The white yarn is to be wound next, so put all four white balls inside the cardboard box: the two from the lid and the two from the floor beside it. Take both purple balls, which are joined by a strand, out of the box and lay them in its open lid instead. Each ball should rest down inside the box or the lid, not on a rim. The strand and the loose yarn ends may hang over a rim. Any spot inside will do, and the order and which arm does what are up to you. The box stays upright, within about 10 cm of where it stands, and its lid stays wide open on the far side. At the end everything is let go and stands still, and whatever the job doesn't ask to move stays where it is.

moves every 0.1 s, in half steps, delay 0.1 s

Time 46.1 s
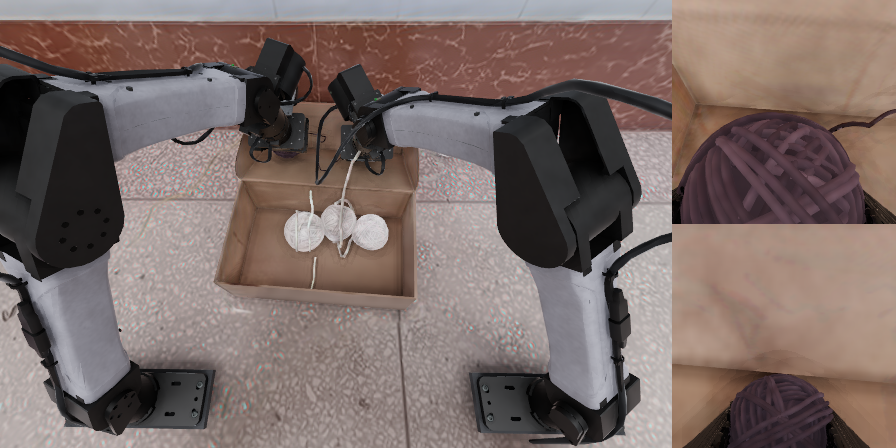C566 R516640358502586550600499498035 L474633357502589545600500494063

R499508491 L497520512509492499500
R501506492 L494522509507492500500
R501506492 L493522507506492501500
R501506492496500501517 L492520503504492502515
R501504492496500501517 L490518500504494502515
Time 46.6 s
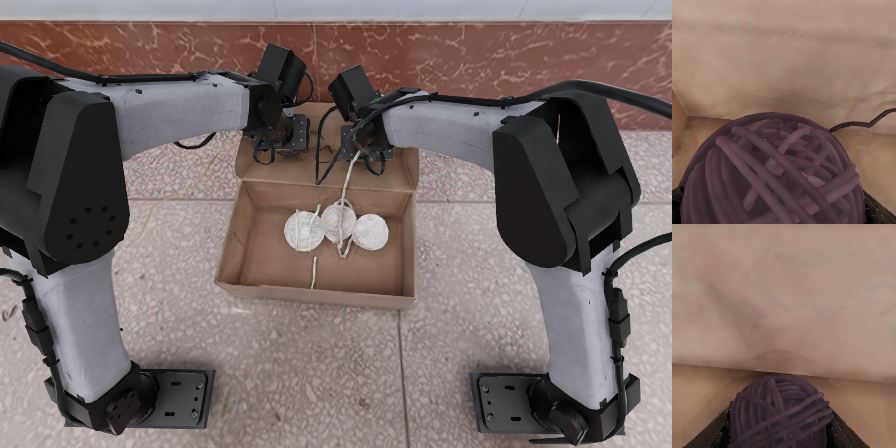C566 R516640358502586550600499498041 L474635359503588547600499496067

R500504493496500501510 L492516499504494502509
R499502496 L493512500504494502500
R498502497 L493506505506494501500
R498502497 L496504505506494501500
R498502497 L497502502
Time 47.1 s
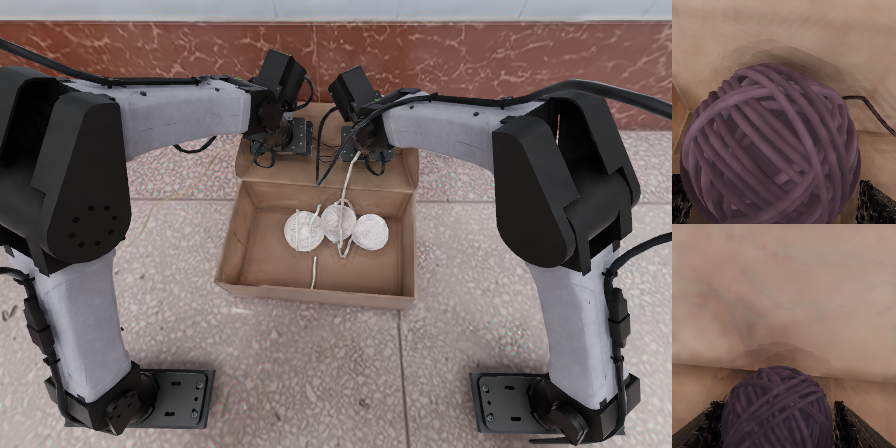C566 R516641357502587550600499498051 L473637358501588548600500497076

R498500497
R498500497
hold
hold
hold
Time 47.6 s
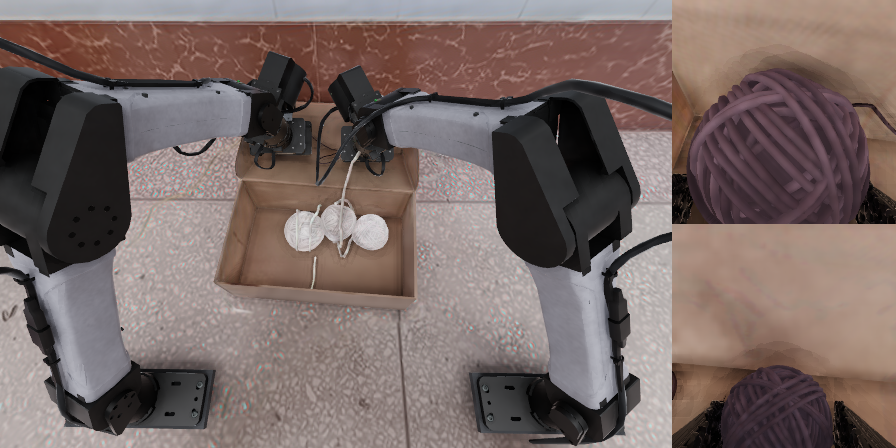C566 R516641357502587550600499498051 L473637359500587549600501499076

hold
hold
hold
hold
hold
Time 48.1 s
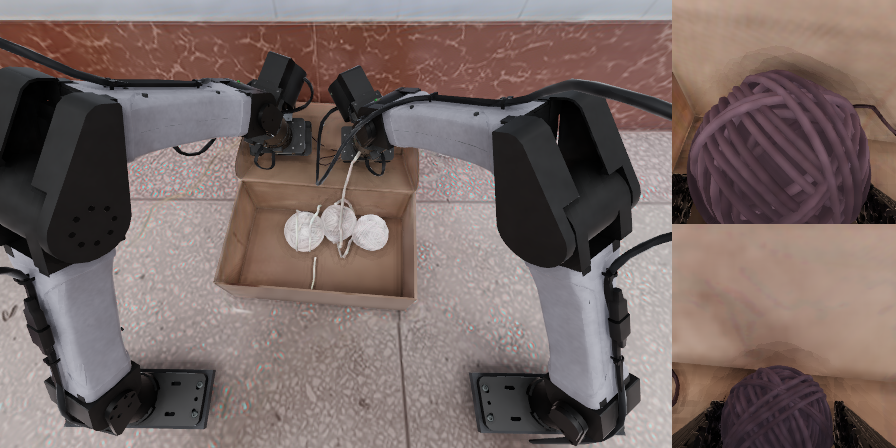C566 R516641357502587549600499498051 L473637359500587549600501499076

hold
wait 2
R501476502 L499488498
R503454500 L499476498
R516428498504500499500 L497462495
R526404501508500501500 L495448493
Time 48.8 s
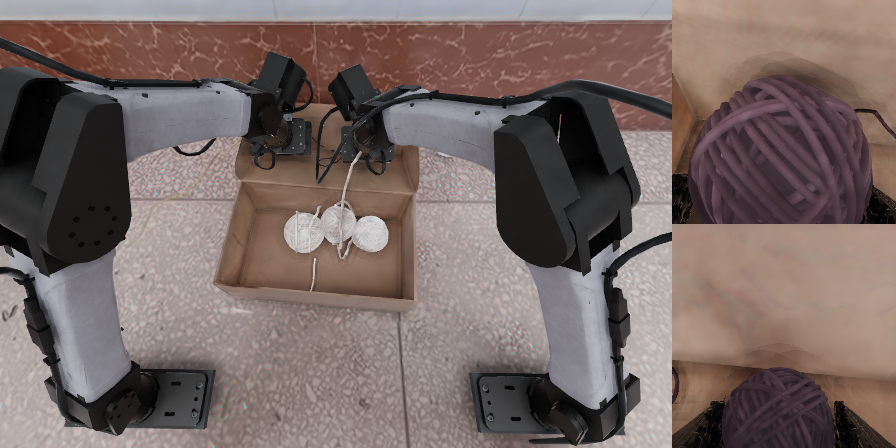C566 R517640356503589546600498498051 L473637359500588548600501499076

R531384502514500502500 L495436493
R562360500520500503515 L493406490
R587346501527500503515 L490378490507502495500
R570366511528498505528 L492386496508502494500
R564382521531498505521 L490394497508502494500
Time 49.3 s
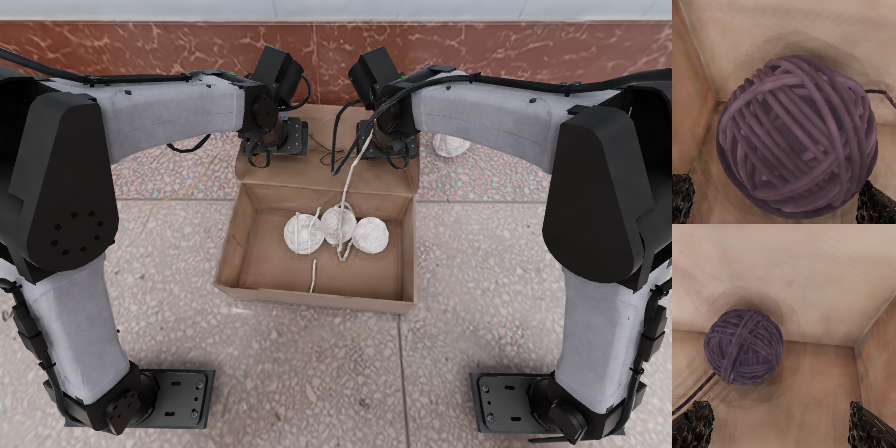C566 R529627351505590544600497496075 L471630355499589546600502499076

R560404518531496505511 L488408494505502497500
R574418511530496503500 L483412487
R570418519530500501500 L483416490
R589418525532504497508 L475414486
R602424525534506496508 L471416487
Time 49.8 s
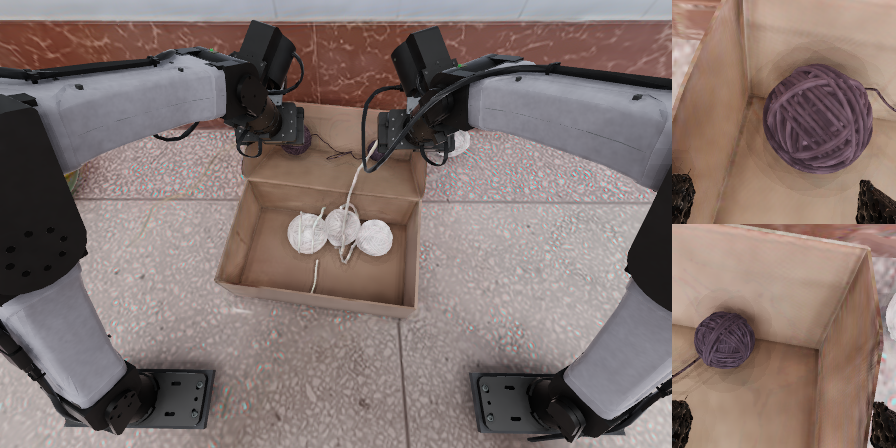C566 R539622348500589546600500499088 L470622353501588547600500498076

R595420523535502497505 L471414487
R561410533540498501500 L474422491
R551412544544496503500 L476420490507500500500
R548426547542494504500 L482422488507502500500
R549436544540494504500 L482422488506502498500
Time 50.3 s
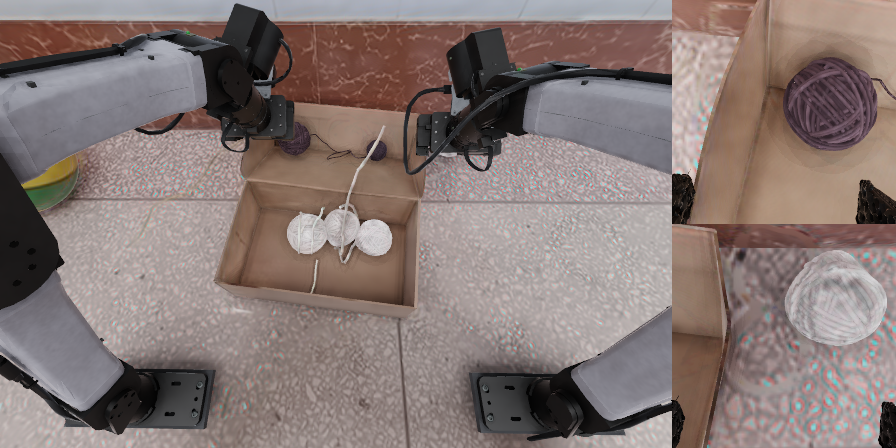C566 R555622345504588548600498496092 L467616350500589546600501499076

R545442552540496504500 L480424490506502498500
R530444555540496504500 L481430491506502498500
R515444556540494504500 L485434493506504498500
R511444556538494502500 L489436495506504498500
R510446552537496500500 L492440496508504497500
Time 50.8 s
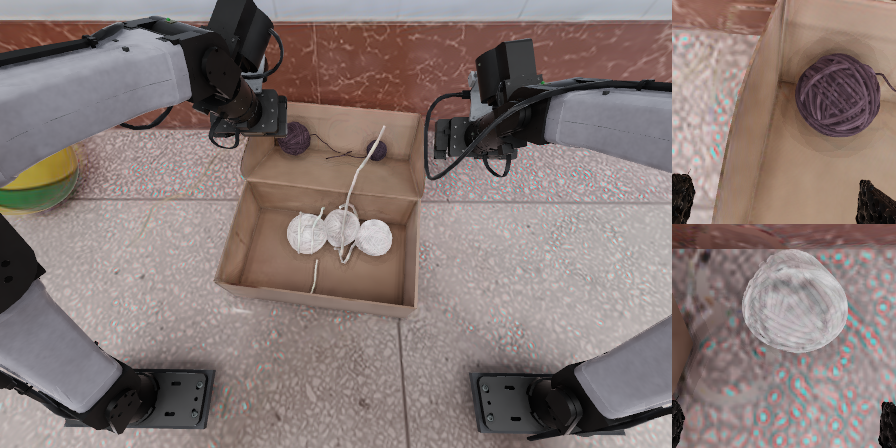C566 R563624347503586550600499497092 L465612348499589545600501500076

R507450551534498500500 L493440497508504497500
R506456550532498499500 L492438499508504497500
R506460550532498499500 L490438497508502497500
R506468550530498501500 L490440497508502497500
R505470545527498500500 L493440500508502497500
